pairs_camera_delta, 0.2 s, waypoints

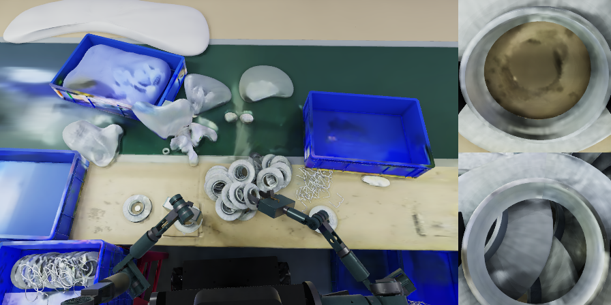R 122 192 1262, -71 -29 64, 68 -7 73, 73. L -184 287 1246, 1 43 90, 91 36 -18, 73. Camera 1282, 0 -43 -90

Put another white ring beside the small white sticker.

R: position x=+0 y=+0 z=+0 rotation rx=+0.3 ry=+0.0 rz=+0.0 grip=-9 | L: position x=+0 y=+0 z=+0 rotation rx=+0.0 ry=-0.6 rz=+0.0 grip=-10
